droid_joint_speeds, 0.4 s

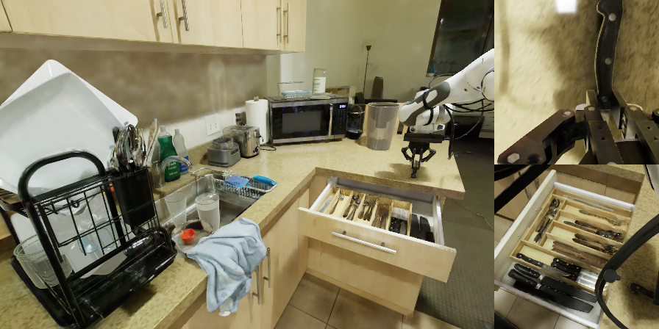R joints -47 59 -11 -66 8 123 28, 437 -624 31, -5 -2 -100, 99 11 -5, 19. Camera 324 675 498, 63 -69 -37, -75 -66 -6

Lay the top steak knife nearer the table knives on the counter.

[0.02, -0.02, -0.01, -0.04, -0.01, 0.03, 0.02, 0.62]
